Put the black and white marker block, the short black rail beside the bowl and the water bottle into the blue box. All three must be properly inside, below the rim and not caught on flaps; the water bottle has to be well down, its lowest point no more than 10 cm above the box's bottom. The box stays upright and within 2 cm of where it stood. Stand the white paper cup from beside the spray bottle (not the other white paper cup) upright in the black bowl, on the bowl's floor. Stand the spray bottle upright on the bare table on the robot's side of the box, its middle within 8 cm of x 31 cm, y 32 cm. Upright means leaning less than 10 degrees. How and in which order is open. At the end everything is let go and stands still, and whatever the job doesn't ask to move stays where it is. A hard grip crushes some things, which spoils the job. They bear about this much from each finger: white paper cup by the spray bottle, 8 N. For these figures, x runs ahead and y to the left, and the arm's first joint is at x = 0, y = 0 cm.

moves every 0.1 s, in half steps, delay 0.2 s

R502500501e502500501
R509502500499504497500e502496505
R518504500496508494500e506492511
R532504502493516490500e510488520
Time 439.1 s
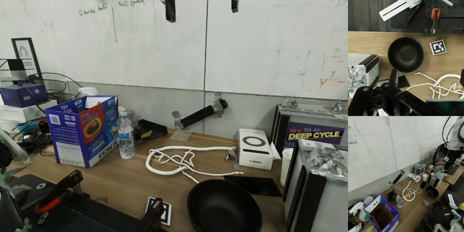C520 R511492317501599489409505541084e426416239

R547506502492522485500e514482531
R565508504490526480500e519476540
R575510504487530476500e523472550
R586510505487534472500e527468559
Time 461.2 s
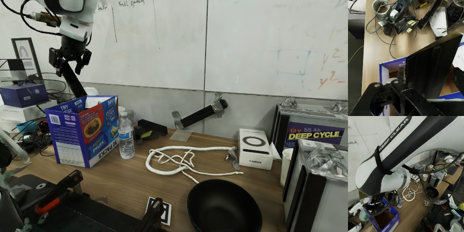C520 R398519419450583525546501589067e447408302

R489486510
R493486510
R496486509
R498486508
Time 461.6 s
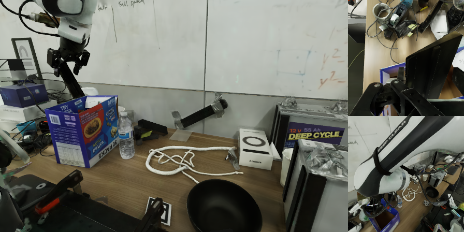C520 R396519420449582525546502589067e448409303

R499486506
R498488504
R499490502
R503494499
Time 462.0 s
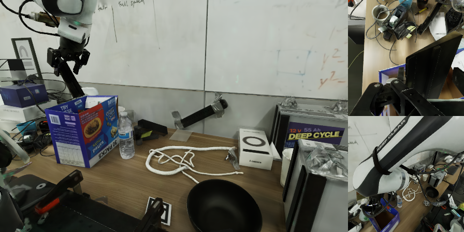C520 R395518421449582526547501588067e448409303

R505496498
R506498496
R506498496
R506500496
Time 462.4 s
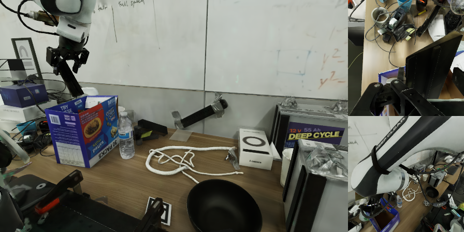C520 R395517421448581527547500588067e448409303

R506502496
R505504494
R503506493
R501506494
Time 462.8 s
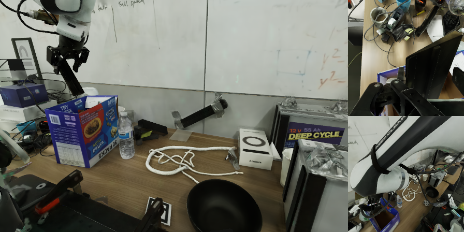C520 R395517422449581528547499588067e447408303

R500502496
hold
hold
hold
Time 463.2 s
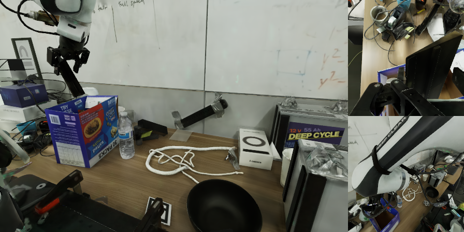C520 R395517421449582527547500588067e447409303

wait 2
R499530502
R501560503
R503588508
R500606513
R495616515
R491614515
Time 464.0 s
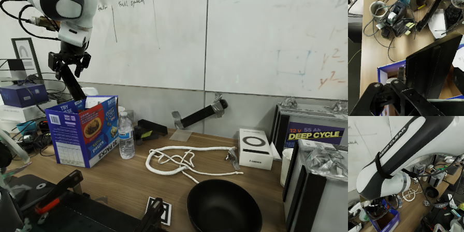C520 R397525420450582527548500588067e451410307

R491614515499498502490
R491614515499498497490
R491604515
R497604512492498485490
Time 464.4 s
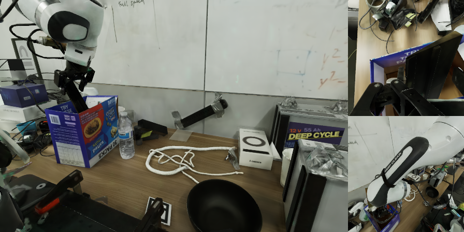C520 R398540420450583526547501588067e457416317

R505604509484498473490
R507606510481498465490
R501606503479498464490
R493580501483498474490
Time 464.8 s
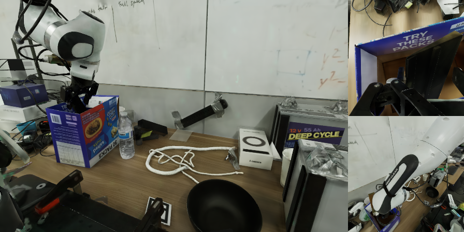C520 R401554419459589521546500589067e456421324

R489588499485496480490
R488598501484496482490
R491600500485496484490
R487602500487496485490
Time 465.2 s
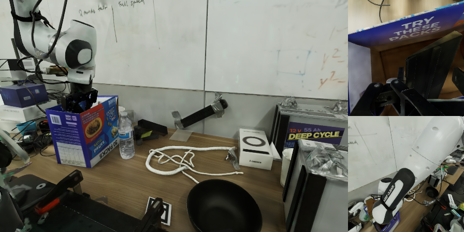C520 R401562419470594514544501590067e448424329

R485596500488494488490
R486588498488494488490
R487578499490496489490
R487568499492496489490
